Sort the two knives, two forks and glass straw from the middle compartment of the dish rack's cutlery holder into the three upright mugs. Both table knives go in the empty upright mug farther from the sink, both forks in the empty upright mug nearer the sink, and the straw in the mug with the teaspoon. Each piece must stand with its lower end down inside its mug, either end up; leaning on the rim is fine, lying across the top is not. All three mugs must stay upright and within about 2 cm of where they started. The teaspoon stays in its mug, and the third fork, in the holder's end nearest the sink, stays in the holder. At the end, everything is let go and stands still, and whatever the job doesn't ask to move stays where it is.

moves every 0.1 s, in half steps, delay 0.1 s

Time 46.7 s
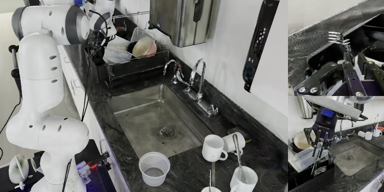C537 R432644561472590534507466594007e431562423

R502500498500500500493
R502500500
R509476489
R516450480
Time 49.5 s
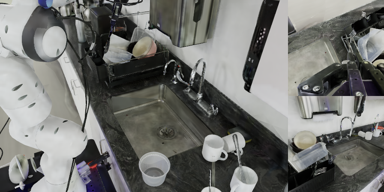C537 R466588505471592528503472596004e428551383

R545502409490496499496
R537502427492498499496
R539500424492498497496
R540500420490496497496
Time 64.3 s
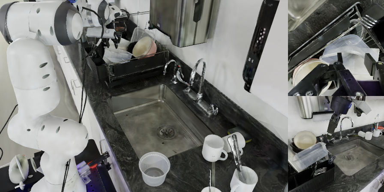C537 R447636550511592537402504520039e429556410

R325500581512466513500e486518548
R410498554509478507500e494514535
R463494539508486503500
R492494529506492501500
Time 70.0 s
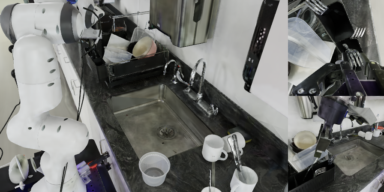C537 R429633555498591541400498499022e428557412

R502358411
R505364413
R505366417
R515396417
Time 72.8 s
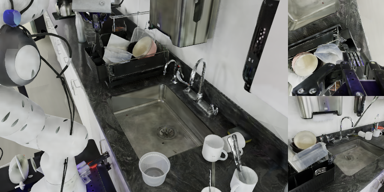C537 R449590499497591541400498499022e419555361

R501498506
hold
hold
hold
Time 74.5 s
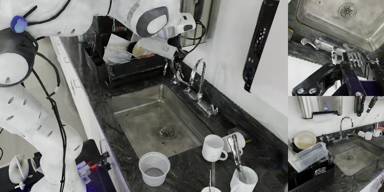C537 R534619453523593528426498568022e421552369

R623592270490564501490e509498509
R602592259490564501490e509498509
R569568318492550501490e507498505
R541552364494538501490e504500503
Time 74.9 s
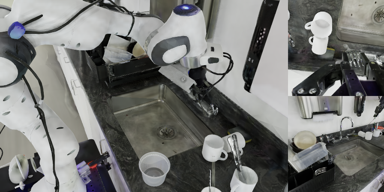C537 R552632418529594517450500586022e422552370

R513526442496522501490e502500502
R504512481496512499490
R498506498496508499490
R498502500496506499490
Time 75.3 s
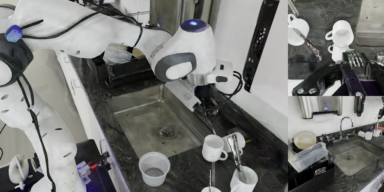C537 R554635410530594515456500590022e423552371

R496502501496506501490
R496502501496506501490
R496502503
R496502503
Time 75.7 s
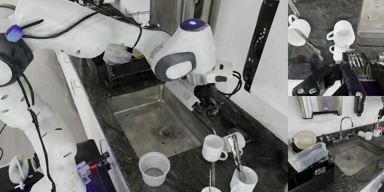C537 R554635410530594513458501591022e423552371

hold
hold
hold
hold
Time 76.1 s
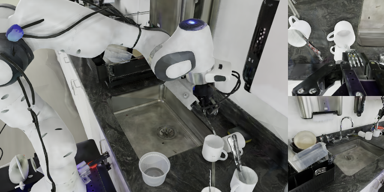C537 R554635411530595512459502591022e424552372

R505516505e509500505
R516562516502498502490e535498520
R528616527e566496542
R538664527e595498562
R539678517e604502573
R533646504e589506565
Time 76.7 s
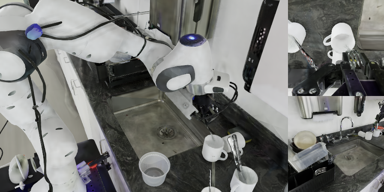C537 R556654414530595513459500591022e431552376

R526588495e558506545
R520536495
R514502498
R508494499
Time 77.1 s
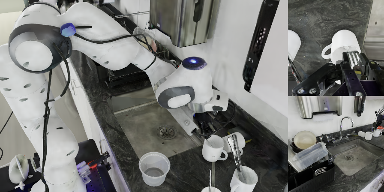C537 R558665414529595511460502591022e439552382

R508494499
R508494499
R508494497
R506496499
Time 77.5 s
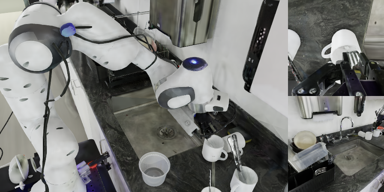C537 R559665414529595513458501591022e439552382

hold
hold
hold
hold
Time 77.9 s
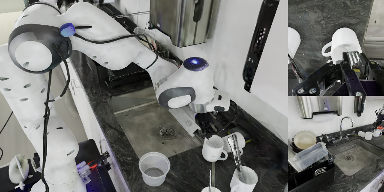C537 R559664414530595513458501591022e439552382

hold
hold
R500502500498502498519
R500502500498502498519
R500500500498502498519
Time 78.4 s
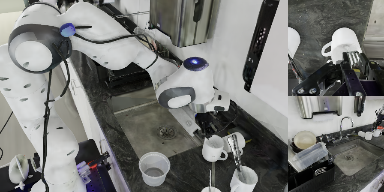C537 R559664414530595513458501591029e439552382

R500500498498502498512
R493480495
R487460494
R473430495
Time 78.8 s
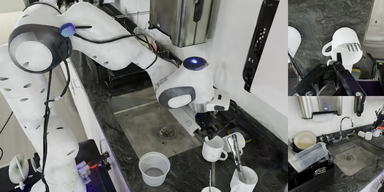C537 R560664414531594512457503590041e438552381

R457406498
R435394513
R419392525
R430420519
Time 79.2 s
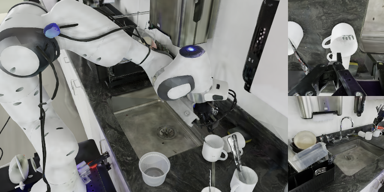C537 R556651416532594512457503590041e432552377

R444454507
R461484493
R472500486
R476504485
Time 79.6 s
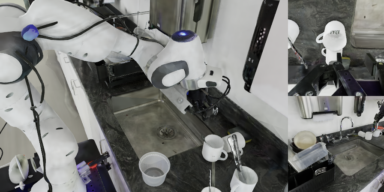C537 R552645419532594514457502590041e425552372

R478502487
R481498490
R485496494
R490494497
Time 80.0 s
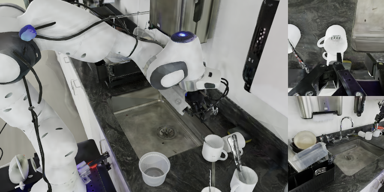C537 R550646418531594512458502591041e424552372

R496496499
hold
hold
R502504502
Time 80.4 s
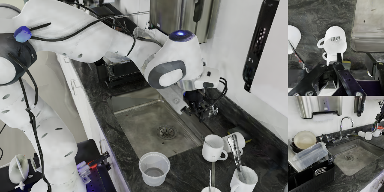C537 R549645417531594512458502591041e423552371

R502502502
R504502501
R504502501
R504502501
R504502501
R504502501
R504502501
R503496538500492498500e511498509
R494484640497476494500e528496531
R460468792496450488500e547494564
R464472765499456490500e546494561
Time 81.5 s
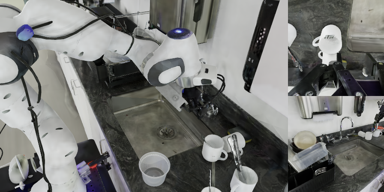C537 R546643431531594514449504586041e424552374

R398472874502438488500e557496593
R426486764503456492500e546500573
R322484868507434493500e544504603
R363488766508452497500e533504580
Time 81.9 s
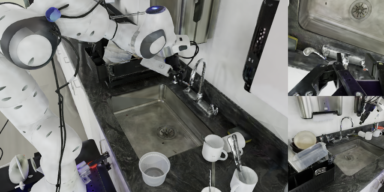C537 R528640479531593522427508568041e429551383

R407490682508468499500e524504559
R297492751510450501500e515510583
R342492692510460501500e511508565
R169492779515434506500e498516595
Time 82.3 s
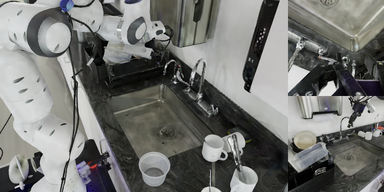C537 R501639513525592531413508548041e430552393

R242496705513452506500e500514575
R330498637511468507500e503512554
R254498641511458511500e494516565
R324496604509468509500e497512551
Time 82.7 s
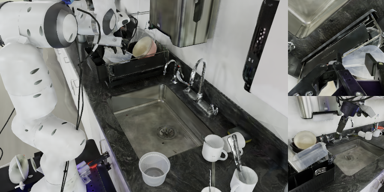C537 R463639538515591539404504527041e429553402

R229496616512456513500e484516563
R305496582509470511500e488514548
R329496565508476511500e487512542
R413496544505488507500e496510529
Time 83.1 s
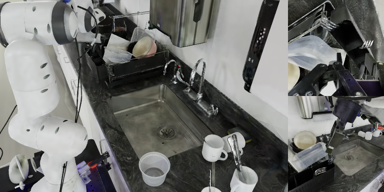C537 R427639549503590543400500508041e427555407

R464494533505494505500
R495494525504498503500
R503494520
R502494518
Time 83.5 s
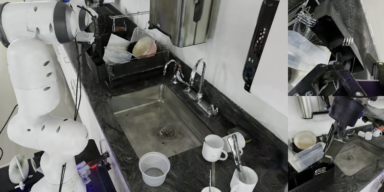C537 R423639551501590543400499506041e426555409

R500494516
R500496514
R497498510
R497500506
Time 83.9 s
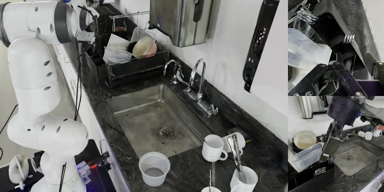C537 R424638553501589545400498507041e427556410

R496500503
hold
hold
hold
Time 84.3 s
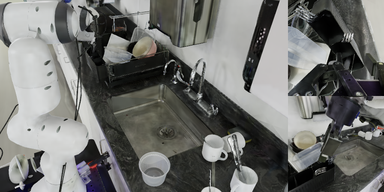C537 R423639553500589545400497505041e427556411

hold
R504540512500496498500e505508522
R502616534501488492500e515528567
R499654540501484490500e518540588
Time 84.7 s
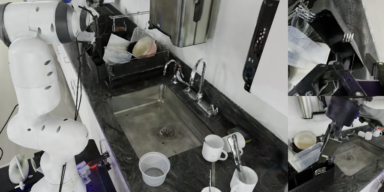C537 R423641555500589545400498503041e427557414

R500636532501488490500e516534575
R498586518499492494500
R501530506
R502494500
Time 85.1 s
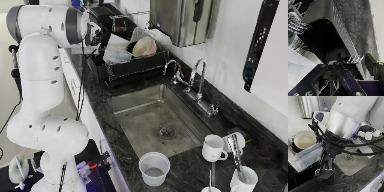C537 R423661559499589545400500498041e429561422

R504482497
R503486496
R503492492
R503496490
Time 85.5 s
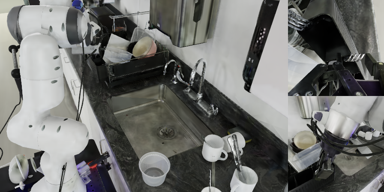C537 R423658560500589546400502497041e429561423

R501500490
R501502490
R501504490
R501504490
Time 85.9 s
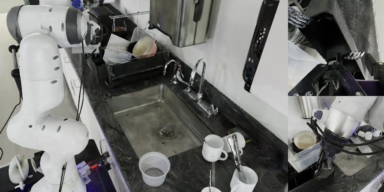C537 R423658560501589546400503497041e429561422

R501502492
R501502494
hold
hold
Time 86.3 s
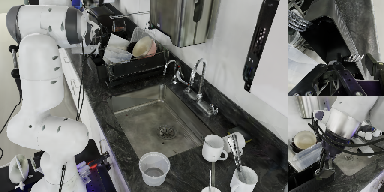C537 R423658559501589545400502498041e429561422

hold
hold
hold
R498500502500500500460
R498500500500500500460
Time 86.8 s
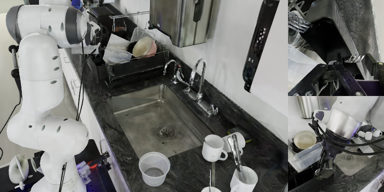C537 R423658558501589545400502498038e429561422

R498500502500500500462
R500500502500500500472
R498502500500500500475
R496502501500500500475
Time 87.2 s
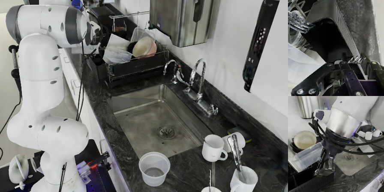C537 R424658558501589545400502498025e429561421

R494474489500500500475
R493448477
R492406457
R490372441
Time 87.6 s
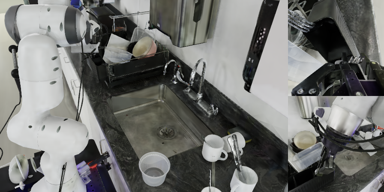C537 R423654557502589545400503498023e428559417

R493350428
R494342420
R495344416
R495350418
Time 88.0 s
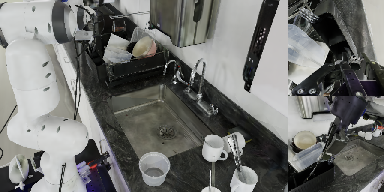C537 R421631548503589545400503500023e425554404

R498354422
R498356426
R517390427500494502490
R533420429499494504490
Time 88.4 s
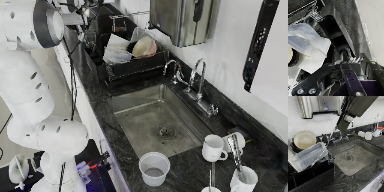C537 R421610535504589545400504501023e421552389

R549446429497494504490
R540472452499494504490
R544486450499494504490
R547496445497492504490
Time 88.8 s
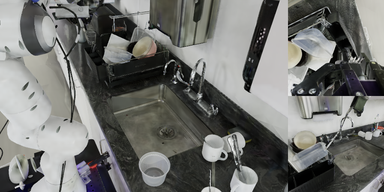C537 R427604526504590542400504501023e420551380

R556498436497492504490
R549494445499494504490
R549484443499494506490
R549478439499494506490
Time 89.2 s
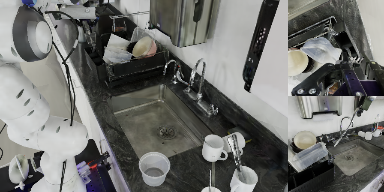C537 R435604517504592539400503502023e420552374

R550472437499492506490
R542474450501492504490
R551454441499492504490
R560434432499492506490
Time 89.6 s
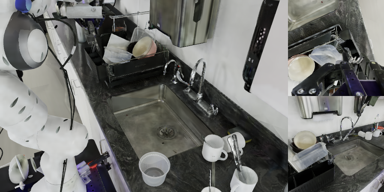C537 R443601508503593536400503502023e419553368

R548442449501492506490
R531452474503492506490
R510472497504492503490
R500486512503492504490
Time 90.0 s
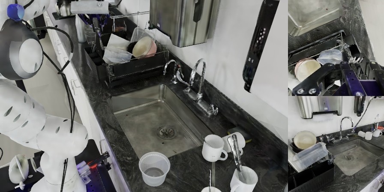C537 R449595499502594535400502502023e419554364

R498490516503492504490
R498490516503492504490
R500490516503494504490
R504492516
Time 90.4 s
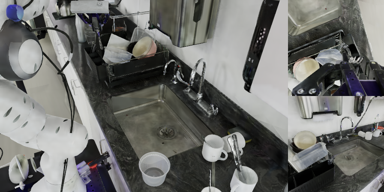C537 R448594500501594535400501499023e419554364

R506494511
R505498507
R503500504
hold
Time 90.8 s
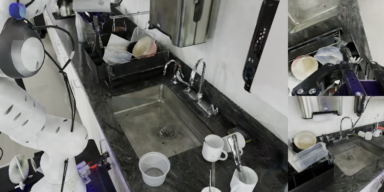C537 R449593502500593536400500498023e419553365

hold
R499500496
R499500496
R499500496
R499500496
R499500496
R499500496
hold
R514502496500506500490e500500498
R553510491499520504490e501498506
R613522483495544511490e505496520
R679540468492570515490e513492535
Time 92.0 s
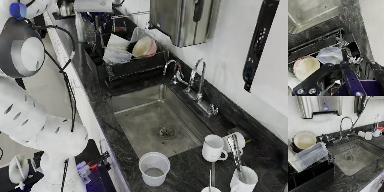C537 R455594500500593536400498505023e420553367

R737560447489594522490e521490550
R780576417487614524490e530488563
R706558439490586515490e527492551
R717562413488596516490e535492554
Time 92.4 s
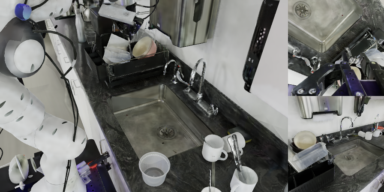C537 R491603488504595530415488551023e422552371

R730568379488612516490e542494555
R681552404489588509490e534496544
R700564363489598511490e544498545
R703572328487610512490e552500542
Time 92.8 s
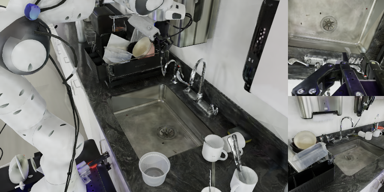C537 R520611470507597522448484584023e426551376

R654556369489586508490e543500535
R655562341489590508490e547502532
R643560328487594506490e548504530
R635562313487596506490e550504526
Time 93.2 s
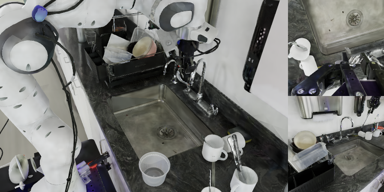C537 R543620443508599514494487599023e432551380

R615556328486584504490e547504522
R581542380488562502490e537504519
R551524443492536497490e526504517
R531512490493520495490
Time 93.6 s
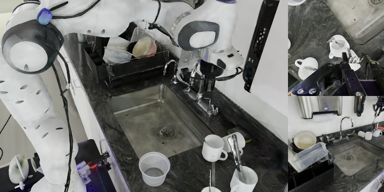C537 R556627418506600507529491595023e436552381

R521504509493510495490
R518504512493508495490
R519504510493506495490
R517506506493506495490
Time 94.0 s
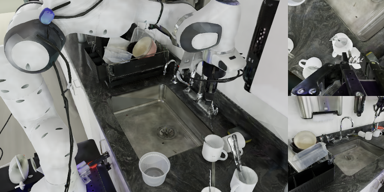C537 R556627419507600506531492595023e437552382

R517506506495504495490
R513506504
R506502501
hold
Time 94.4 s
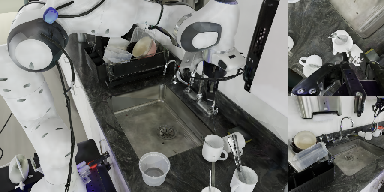C537 R558628420509600504533493594023e438552383

hold
hold
hold
hold
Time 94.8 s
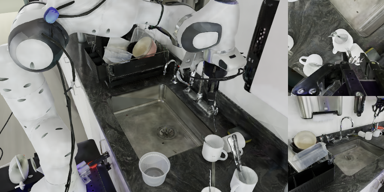C537 R559628419509599504533493594023e440553384

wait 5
R510542503500500502490e518504512
R537634503497504504490e558514543
R556728495493506507490e600528572
R550708495495506507490e593528564
R539692491495504509490e591530563
R526608495e556522539
